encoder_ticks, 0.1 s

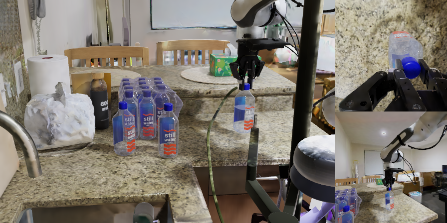R joints -4 -13 5 -132 2 120 3, 475 13 200, -1 0 -100, 4 100 0, 30. Camera -588 851 547, 85 -42 -32, -44 -90 0
2008,1904,2099,542,2066,3417,2079,30

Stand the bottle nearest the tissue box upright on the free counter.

1989,1867,2069,517,2060,3406,2024,0
